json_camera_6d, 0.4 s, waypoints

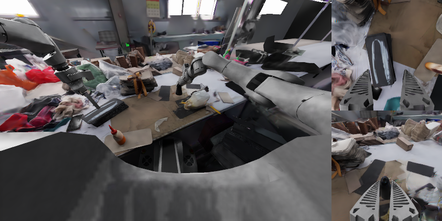R 125 -230 842, -18 5 98, 97 -16 18, 37. L -488 -49 635, 7 66 75, 74 47 -48, 119. Base. Head 0 44. Camera 561, 0 -72 -69
{"right": {"position": [0.125, -0.230, 0.842], "rotation": [-0.168, -0.986, 0.016, 0.970, -0.162, 0.183], "gripper": 0.037}, "left": {"position": [-0.488, -0.049, 0.635], "rotation": [0.669, -0.585, 0.459, 0.740, 0.468, -0.482], "gripper": 0.119}, "base": [0.000, 0.000, 0.000], "head": [0.000, 0.769]}

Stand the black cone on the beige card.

{"right": {"position": [-0.004, -0.167, 0.776], "rotation": [-0.392, -0.918, -0.052, 0.834, -0.379, 0.401], "gripper": 0.031}, "left": {"position": [-0.488, -0.049, 0.635], "rotation": [0.669, -0.584, 0.459, 0.740, 0.468, -0.483], "gripper": 0.120}, "base": [0.000, 0.000, 0.000], "head": [0.000, 0.766]}
